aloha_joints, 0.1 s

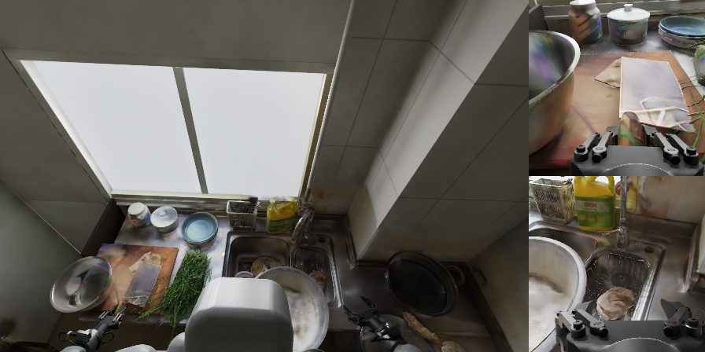R joints 83 -73 -86 116 4 -29 -78, 297 -458 410, 75 30 -59, 38 -92 2, 89. L joints -17 19 111 -98 -71 -30 5, 280 536 292, 83 -9 -55, -10 -99 0, 32. Camera -58 -62 1542, 68 0 -73, 3 -100 3
[-0.290, 0.325, 1.938, -1.704, -1.241, -0.525, 0.082, 0.36, 1.449, -1.270, -1.493, 2.018, 0.066, -0.502, -1.368, 1.00]

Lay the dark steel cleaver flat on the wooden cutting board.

[-0.293, 0.324, 1.939, -1.705, -1.241, -0.528, 0.083, 0.00, 1.449, -1.270, -1.493, 2.018, 0.066, -0.502, -1.368, 1.00]
